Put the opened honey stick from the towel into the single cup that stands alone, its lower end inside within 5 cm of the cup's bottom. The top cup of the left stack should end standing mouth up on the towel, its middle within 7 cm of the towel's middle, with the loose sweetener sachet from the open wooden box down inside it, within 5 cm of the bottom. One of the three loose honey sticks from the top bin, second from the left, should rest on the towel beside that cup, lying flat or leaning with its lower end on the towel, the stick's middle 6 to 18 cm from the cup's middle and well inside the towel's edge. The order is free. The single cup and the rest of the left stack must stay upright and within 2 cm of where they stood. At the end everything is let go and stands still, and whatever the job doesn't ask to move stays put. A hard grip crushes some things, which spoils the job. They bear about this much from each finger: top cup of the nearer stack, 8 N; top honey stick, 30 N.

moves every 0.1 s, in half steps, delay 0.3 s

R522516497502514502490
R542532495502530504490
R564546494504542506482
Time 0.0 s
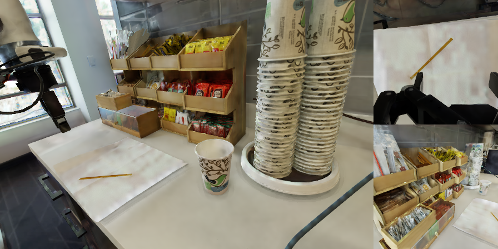C523 R411545366514599497433512574088e342450269

R574554495507548508490
R578558495507550510482
R576558497507552512490
R576556499507552512481
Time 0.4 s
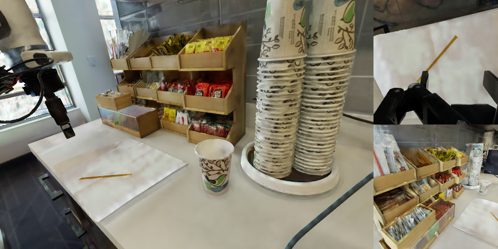C523 R416549365512599496443510582071e343448272

R576554503509552509489
R555536509507538508491
R551532511507536508490
R547528513507534508491
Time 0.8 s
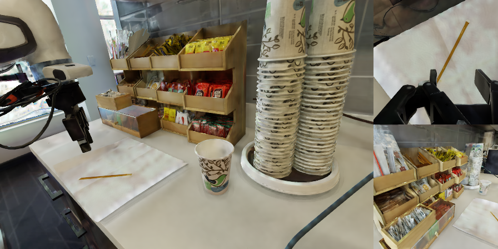C523 R428559362507600496467506594046e349444283

R549526511507534508490
R539518510506524506500
R537516510504522506490
R533514512504520504490
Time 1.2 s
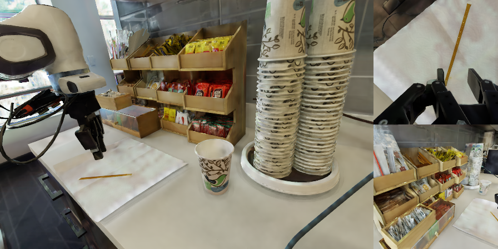C523 R433563361504600497481504598037e355442289

R531512512504520504493
R529512510506518504500
R527510508506516504500
R527510508504516504500
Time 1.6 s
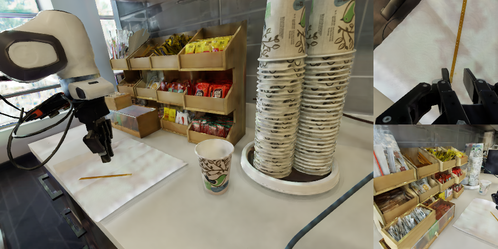C523 R437566361502600497491503600026e360441293

R527508508504516502500
R525508508504514502500
R521504509504510502500
R515502509504508502500
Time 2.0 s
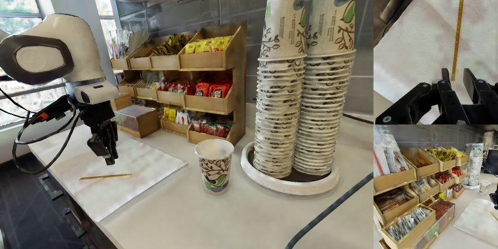C523 R440568361501600498498502600026e363441295

R513498509504506502500
R511496509504506500500
R511496509504506500500
R510496507
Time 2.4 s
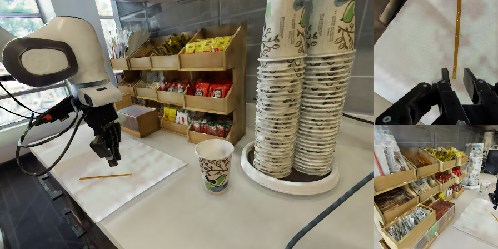C523 R441569361500600498500502600026e365441296

R508498505
R506500504
R504500504
hold
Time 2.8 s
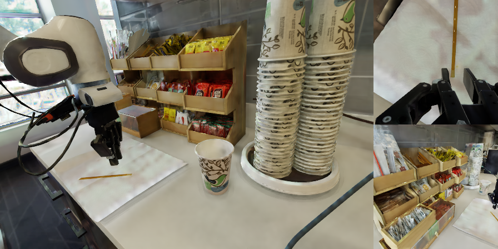C523 R442569362500600499502501600026e365441296

hold
hold
hold
hold
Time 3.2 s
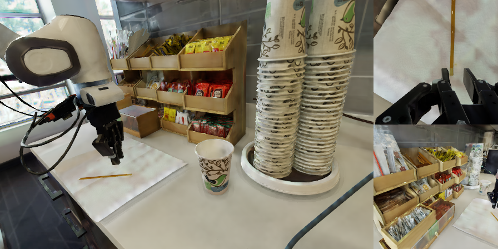C523 R443569362500600500503500600026e366441296

R498522500500498500495
R496538500500498500495
R496546500
R494552496
R494546496
R494540496
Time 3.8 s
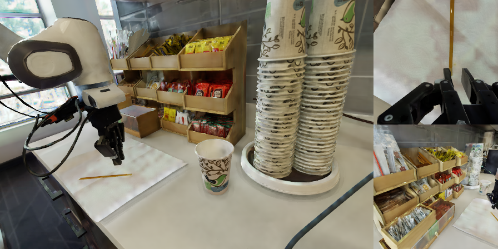C523 R443571363500600501503499600021e368441297

R494532494
R494522494
R496520494
R496520494
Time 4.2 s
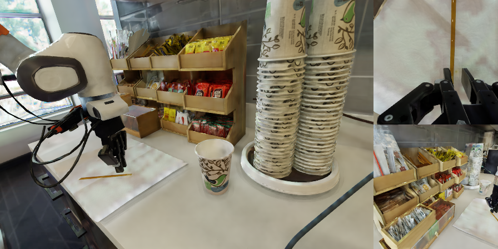C523 R443577363499600501503499600021e372441300

R495522492
R493522492
R495516490496498498478
R495510490496498498478
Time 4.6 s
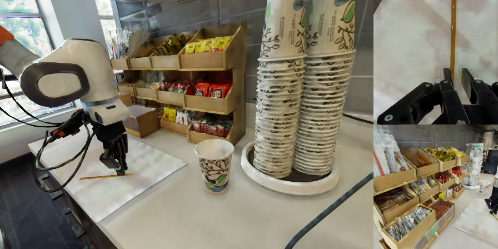C523 R443580364499600501503499600021e375441302

R497506492498498496482
R497504492498498496491
R497502492498498496495
R495502492
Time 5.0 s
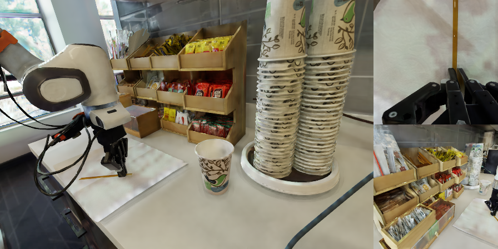C523 R443582363498600501504499600007e376441303

R495502492
R495502492
R495502492
R495502492
